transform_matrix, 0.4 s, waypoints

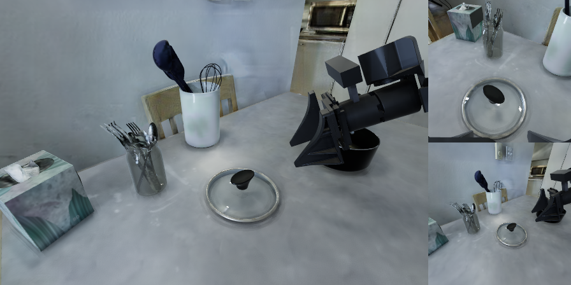R 549 109 125, 71 54 -46, 61 -80 -1, 73. Camera 393 475 373, 64 -56 -52, -67 -75 -2
matrix: 0.368 0.606 0.705 0.549 0.269 -0.795 0.543 0.109 0.890 -0.010 -0.456 0.125; gripper: 0.073

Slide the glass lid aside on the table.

matrix: 0.297 0.717 0.630 0.579 0.288 -0.696 0.657 0.134 0.910 -0.014 -0.414 0.096
